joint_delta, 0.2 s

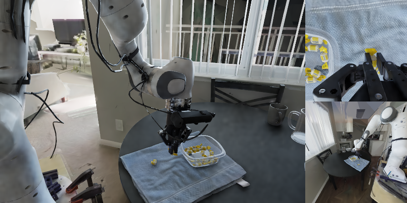R joints -7 16 6 -134 -9 142 -72, 484 -25 109, -12 -7 -99, -97 20 10, 13. Camera 62 -502 602, 51 75 -42, 82 -57 0

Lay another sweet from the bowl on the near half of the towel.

R501465493419503574540487
